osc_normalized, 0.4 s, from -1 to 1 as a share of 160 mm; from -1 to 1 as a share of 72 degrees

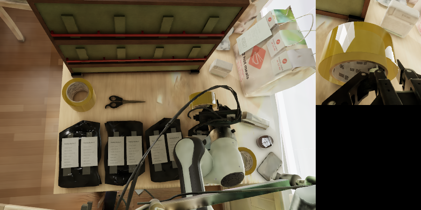R 756 -408 63, 83 0 -55, 18 -95 27, 23. Camera 469 -108 899, 28 -9 -96, 14 -98 13

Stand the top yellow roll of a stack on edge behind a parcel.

[-0.002, 0.005, 0.008, 0.007, 0.002, -0.001, -0.16]
